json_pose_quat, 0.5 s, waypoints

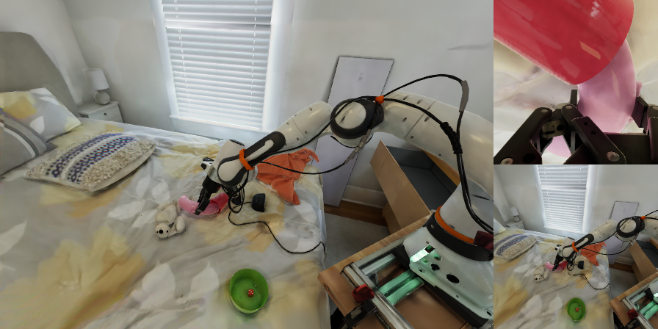R 568 578 22, -1 54 -84, -94 28 19, 58. Camera -63 657 667, 75 -36 -56, -42 -91 3
{"arm": {"position": [0.568, 0.578, 0.022], "rotation": [0.158, -0.554, 0.784, 0.231], "gripper": 0.058}}

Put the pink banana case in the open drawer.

{"arm": {"position": [0.536, 0.624, 0.096], "rotation": [0.173, -0.542, 0.787, 0.237], "gripper": 0.018}}
